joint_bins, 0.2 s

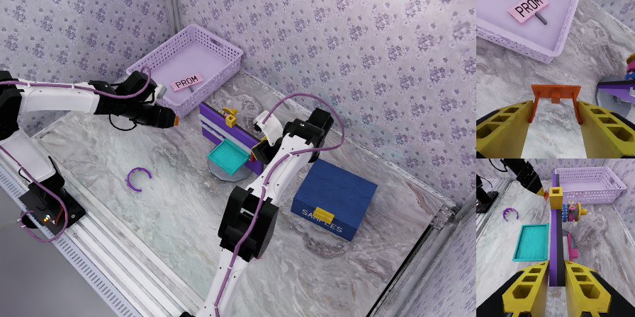R joints 11 129 122 -71 -51 -74, 443 -89 177, -1 78 -62, 100 0 -1, 18. L joints -15 86 52 -21 -5 -36, 369 231 97, 58 -4 -82, 32 -91 27, 58. Camera -68 -481 1057, 42 38 -82, 67 -74 -1

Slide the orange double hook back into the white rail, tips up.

128 128 128 128 128 128 49 115 122 98 189 108 161 48
